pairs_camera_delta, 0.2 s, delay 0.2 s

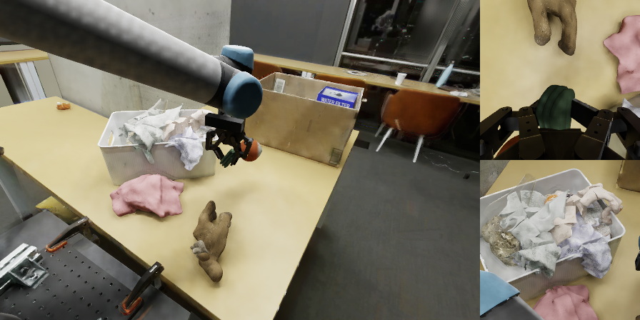R -37 -1 695, -11 84 53, -96 -23 16, 28. Camera 549, 7 -84 -54

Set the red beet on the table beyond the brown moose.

position x=+96 y=+123 z=+17 rotation rx=-2.6 ry=+4.8 rz=+1.0 grip=-27
